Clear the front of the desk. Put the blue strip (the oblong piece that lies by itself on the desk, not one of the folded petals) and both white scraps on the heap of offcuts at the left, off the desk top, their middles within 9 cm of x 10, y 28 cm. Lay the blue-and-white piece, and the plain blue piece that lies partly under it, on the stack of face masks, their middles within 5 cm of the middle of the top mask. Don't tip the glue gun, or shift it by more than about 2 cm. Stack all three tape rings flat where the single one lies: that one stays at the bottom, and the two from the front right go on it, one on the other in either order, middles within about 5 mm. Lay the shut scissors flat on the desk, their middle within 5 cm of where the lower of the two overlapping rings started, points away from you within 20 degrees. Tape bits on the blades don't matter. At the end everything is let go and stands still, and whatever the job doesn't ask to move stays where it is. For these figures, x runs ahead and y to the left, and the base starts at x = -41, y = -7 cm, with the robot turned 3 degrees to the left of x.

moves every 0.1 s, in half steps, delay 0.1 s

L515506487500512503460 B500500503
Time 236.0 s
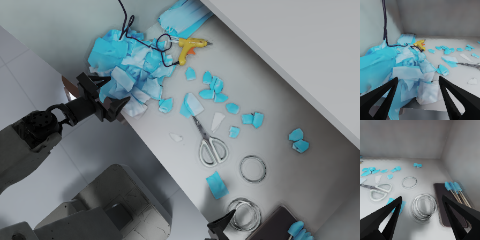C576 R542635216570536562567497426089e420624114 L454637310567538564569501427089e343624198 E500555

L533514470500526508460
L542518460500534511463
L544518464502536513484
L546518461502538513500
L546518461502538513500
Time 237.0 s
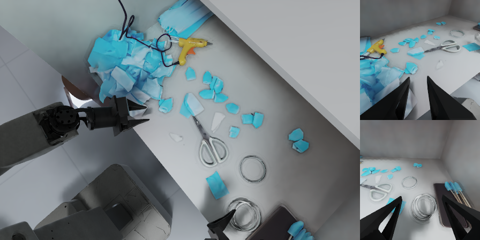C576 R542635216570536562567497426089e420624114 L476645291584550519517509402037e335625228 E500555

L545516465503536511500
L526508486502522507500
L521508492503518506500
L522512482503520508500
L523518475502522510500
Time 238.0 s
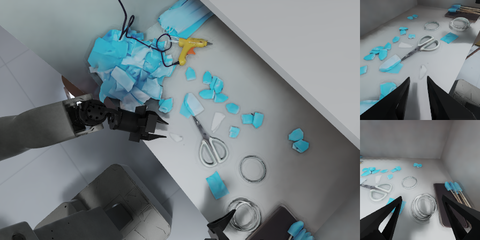C576 R542635216570536562567497426089e420624114 L489649279580559490480510403037e342625252 E500555

L510506495502508504500
L508506494500508503500
L505508491499510504500
L503508494502506504500
hold
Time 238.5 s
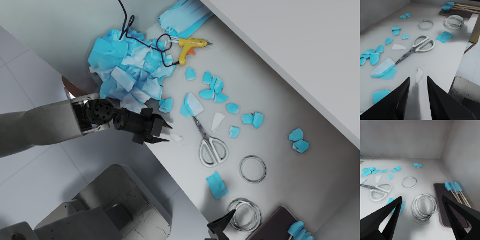C576 R542635216570536562567497426089e420624114 L492650277577561484473510404037e345625256 E500555

L497502500
L496504499
L496504499
L497504500
hold
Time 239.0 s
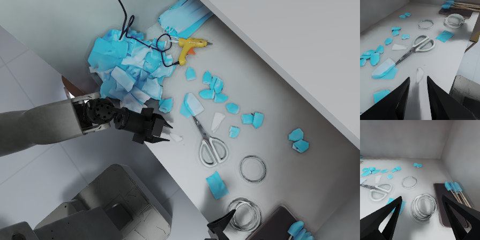C576 R542635216570536562567497426089e420624114 L492651277577562484472510405037e346625257 E500555

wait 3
L514516494500496503500
L527530492500494506500
L521522495499496504500
L525512493499496501500
L522516496500494503500
L521518501502492504500
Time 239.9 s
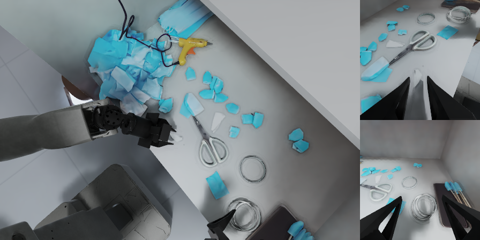C576 R542635216570536562567497426089e420624114 L495656275575565486474509404037e349626256 E500555

L517512494
L513510495
L509510502
L506510503
L507510498
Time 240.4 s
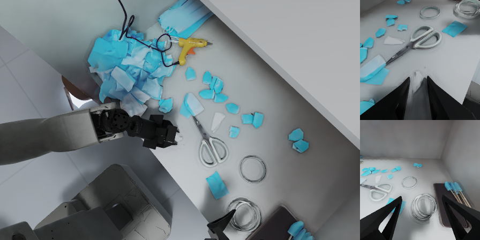C576 R542635216570536562567497426089e420624114 L497661275573567489477509403037e352627254 E500555

L507512498
L504514498
L501512499
L501510499
L501510499500498500495
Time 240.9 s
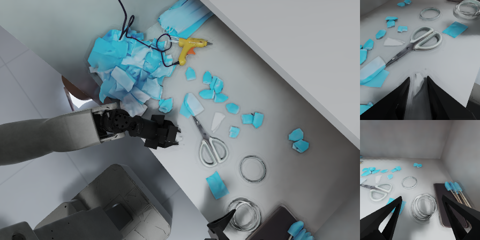C576 R542635216570536562567497426089e420624114 L498661275575566489477510403037e353628254 E500555

L501510499499498501495
L500508500500498503490
L499506501500500503490
L500508503501498501490
L499508504501498501490
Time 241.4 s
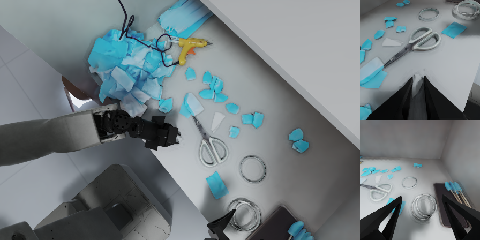C576 R542635216570536562567497426089e420624114 L499661274575565488476510403023e353628253 E500555

L500508506501498501490
L500506506501498501490
L499506504501498501495
L499508504501498501495
L499506504501498501495
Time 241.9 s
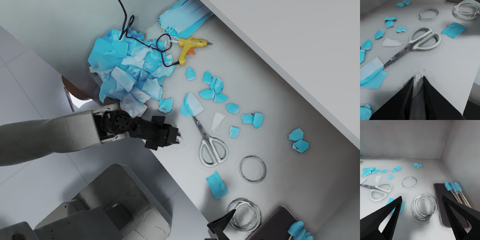C576 R542635216570536562567497426089e420624114 L499661275575565488476510403021e353628253 E500555

L499506504501498501505
L499506504
L500506506
L500506506
L499506507
L499506504
L499506504
L499506504
L499506504
L500506506
L500506506
L500506506
L496482510498492490500
L491458513496486480500
L473446521496478480500
L461448524496472483500
L455460529497472489500
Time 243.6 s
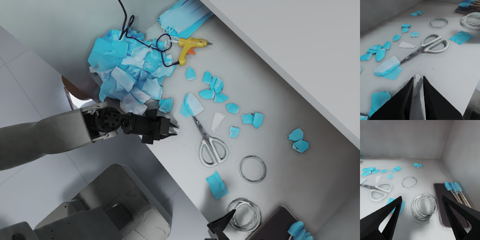C576 R542635216570536562567497426089e420624114 L497656280581559498488513402021e349628248 E500555

L452470535498472493500
L462478527498478496500
L464476530497478494500
L461472537498474493500
L463474534500476494500
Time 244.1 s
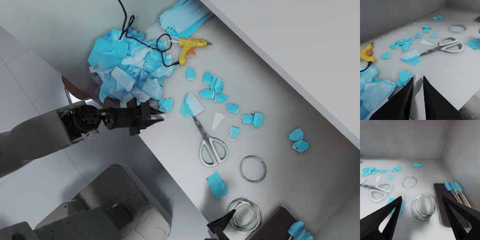C576 R542635216570536562567497426089e420624114 L486649291582554518512513402021e343628236 E500555

L463478528497478494500
L459472536498474493500
L465472533498476493500
L465476533500476494500
L459472539500474494500
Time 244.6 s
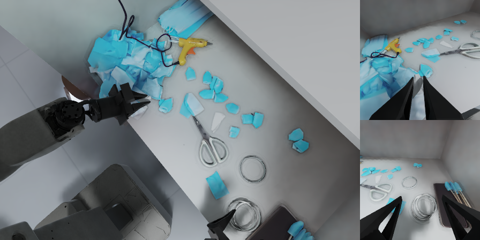C576 R542635216570536562567497426089e420624114 L474643304577550540538514409021e342628223 E500555

L465474533498478493500
L463474534498476493500
L461472540501472493500
L465474535501476493500
L466474534498478493500
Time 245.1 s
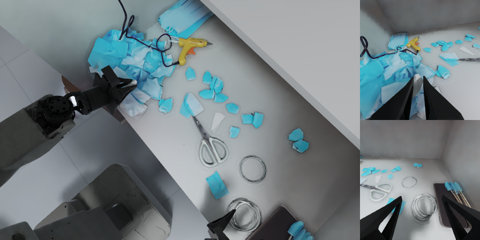C576 R542635216570536562567497426089e420624114 L464637315567547557559513420021e346628214 E500555

L459472541500474494500
L465472538501476493500
L470476538501476493500
L465476550501472493500
L474478544501476493500
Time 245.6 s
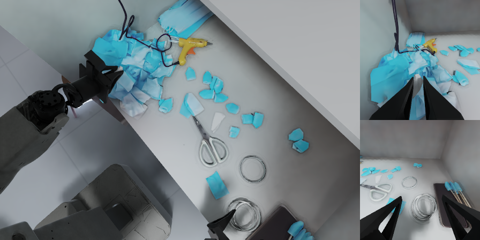C576 R542635216570536562567497426089e420624114 L453634325553545571575512436021e353629207 E500555

L489482542496480496500
L491492543492482500500e539512528
L496490543493484499500e533512535
L497488536496488499500
L496492529496490502500
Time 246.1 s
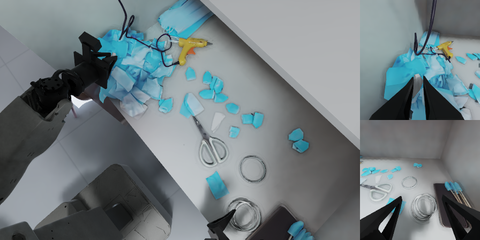C576 R542635216570536562567497426089e420624114 L449632335540549578586510450021e363632209 E500555

L502496521496494499500
L504494520496494499500e508504527
L504496517496494499500e503504527
L505496515499496499500
L504494517499496499500
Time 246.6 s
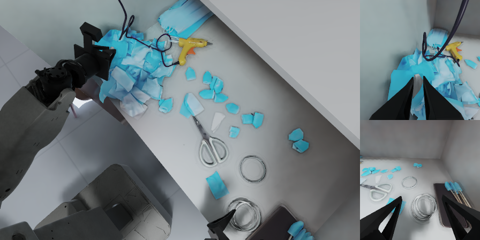C576 R542635216570536562567497426089e420624114 L447633340533553578589509456021e367633213 E500555

L502496515497496500500
L503492511e497502521
L502490507500500497514e489500517
L503494503500502497513
L501494501501500499509
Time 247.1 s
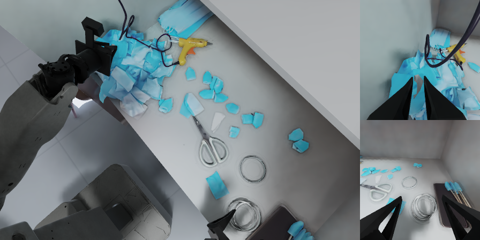C576 R542635216570536562567497426089e420624114 L447633344530554578590509458028e369633217 E500555

L503494500
L503494500
L503496500
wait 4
L503494476504504498531
L505490450510508495531
L520498434506520497518
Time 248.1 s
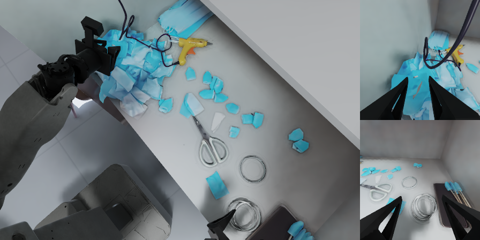C576 R542635216570536562567497426089e420624114 L449630342533551579590509457053e367633217 E500555

L527518432499530504500
L520512461497524506500e435490527
L523506466500524506500e438490538
L538504456502530504500
L531506460500524503500
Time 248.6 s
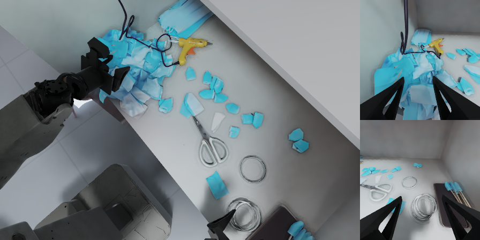C576 R542635216570536562567497426089e420624114 L457633328549552570578509439062e353631217 E500555

L527510462500522503500
L536512455500528503500
L532508462500526503500e457488547
L528508463502524504500e458486554
L536508457502528504500
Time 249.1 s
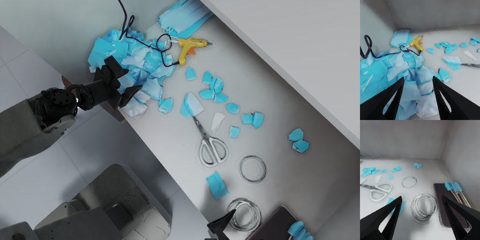C576 R542635216570536562567497426089e420624114 L466635316563553557562510422062e344629226 E500555

L530506465500524503500
L531508463500524503500
L541506459501530501500
L534506466501524501500
L531504472501524501500
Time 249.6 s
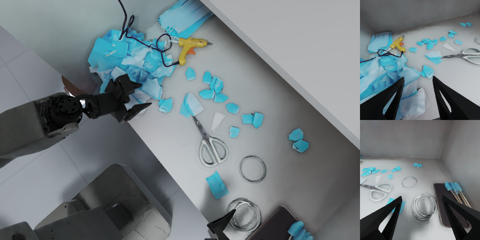C576 R542635216570536562567497426089e420624114 L475638304573555540541511409062e338626237 E500555

L539506460500528503500e492484571
L535504465500524503500e494486565
L533502473503524503500
L537504469503528503500
L535504465501524501500
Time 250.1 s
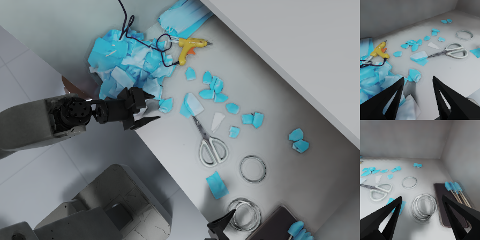C576 R542635216570536562567497426089e420624114 L484640293579557522520510403062e337623250 E500555

L534500472501522501500
L541504464501528501500
L534506469501524501500
L536500476503524500500
L541504464501528501500e534488561
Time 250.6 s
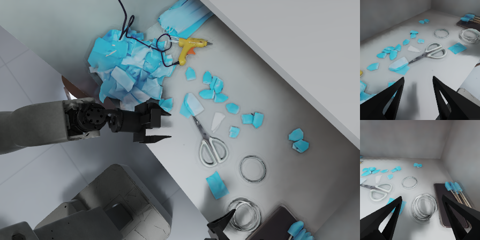C576 R542635217570536562567497426089e420624114 L493642282581558503497509400062e343622261 E500555

L534506469500524503500
L537496477503522500500
L544500470503528500500
L535506467501524501500
L539500473501522501500
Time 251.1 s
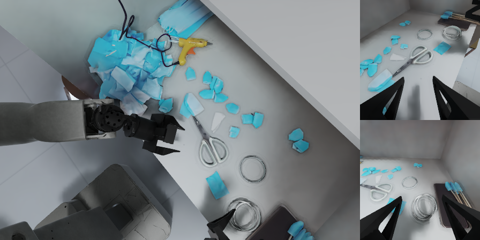C576 R542635217570536562567497426089e420624114 L502645270578560483472508404062e351620272 E500555

L545500466501528501500
L537504466500524500500
L543494474501522499500
L548498463501528499500
L540504463501522501500
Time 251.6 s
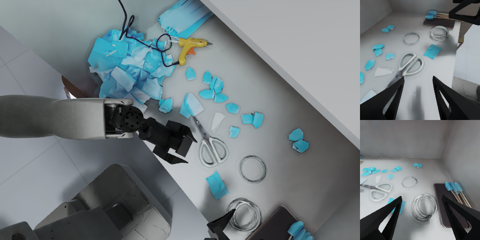C576 R542635217570536562567497426089e420624114 L509648261571562466452507413062e361619279 E500555

L547496467501522499500
L549500458500528500500
L540504469500522500500
L541492473499520499500
L536496470500522500500
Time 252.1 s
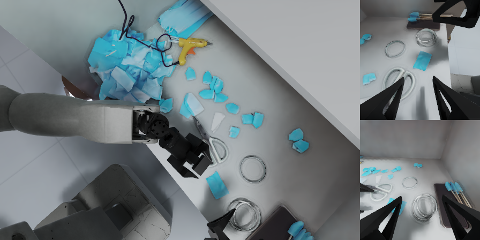C576 R542635217570536562567497426089e420624114 L517650251562563452435506424062e375618283 E500555

L534506472501518501500
L533496476501516499500
L526496478500514500500
L519498485500510500500
L517498488501508499500
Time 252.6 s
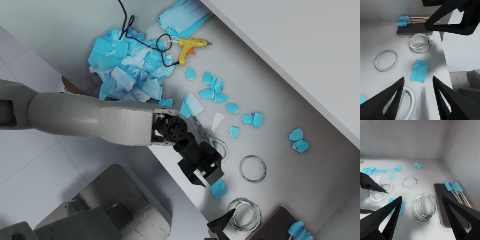C576 R542635217570536562567497426089e420624114 L523651244553563443424505435062e386617284 E500555

L512500487500508500500
L512500487500508500500
L514498488500506500500
L514498488500506500500
L510498493
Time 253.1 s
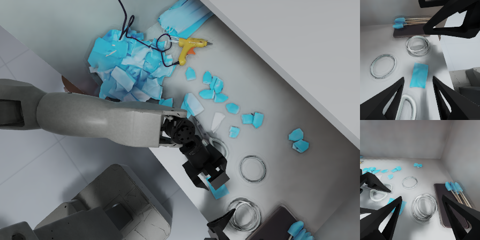C576 R542635217570536562567497426089e420624114 L526651241549563440420504440062e391617284 E500555

L506498497
hold
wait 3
L507514490503502500500
L511530483506502503500
L508524483
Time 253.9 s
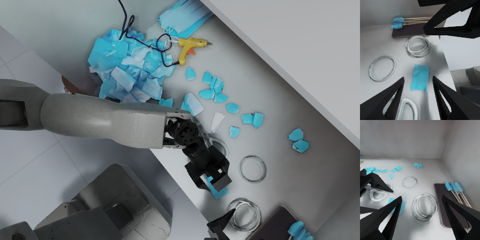C576 R542635217570536562567497426089e420624114 L528653239547564439419505442062e394617284 E500555

L507518487501500501500
L508520494503498503500
L508522497
L505512494
L504510496
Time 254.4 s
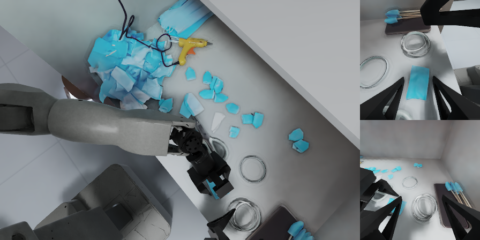C576 R542635217570536562567497426089e420624114 L529659236545566440418505443062e396617282 E500555

L501514499
L500514500
L500514497
L501514499
L500514500
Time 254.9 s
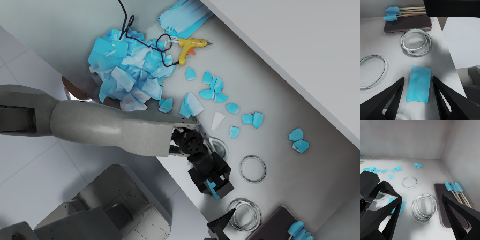C576 R542635217570536562567497426089e420624114 L530661236546566441418505442062e397618281 E500555

L500508500
L500506500
L500506500501500501495
L500506500501500501495
L501506501503498500490
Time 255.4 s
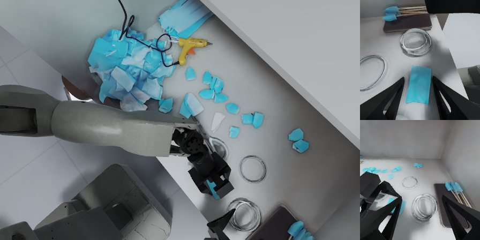C576 R542635217570536562567497426089e420624114 L530661236545566440418505443060e397618281 E500555

L501504501503498500490
L499504501501498501490
L497502503500500500490
L497502503500500500490
L497502503501500501490
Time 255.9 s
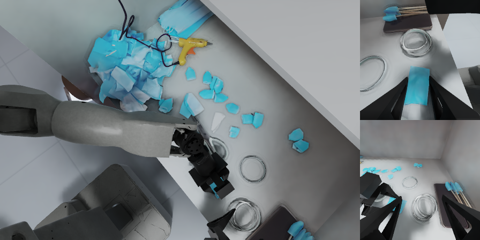C576 R542635217570536562567497426089e420624114 L530661236546566441418506443046e398618281 E500555

L497504503501500501495
L497502503500500500495
L499502501500500500495
L499502501500500500505
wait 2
L493476505496492496500
L490452510490484493500
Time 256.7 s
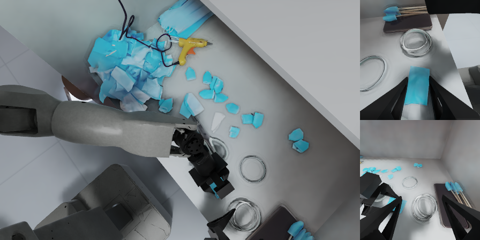C576 R542635217570536562567497426089e420624114 L531661236547566441419506442046e396618281 E500555

L470448521490478493500
L456458544496470496500
L456478536497478500500
L452488532497480500500
L452486540497474497500
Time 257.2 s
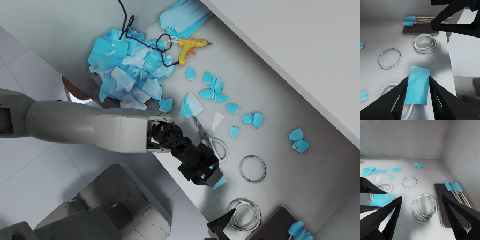C576 R542635217570536562567497426089e420624114 L524653244561562451433507426046e382620280 E500555

L455478537496476496500
L448488536497478500500
L448488547497474500500
L453484539497476497500
L452486537499476499500
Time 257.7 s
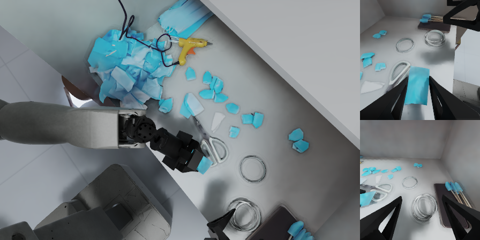C576 R542635217570536562567497426089e420624114 L514649256573559466452509413046e366621276 E500555

L449484540497474500500
L453486530496478499500
L452486537497476497500e443502464
L449484540497474497500
L455486532496478499500
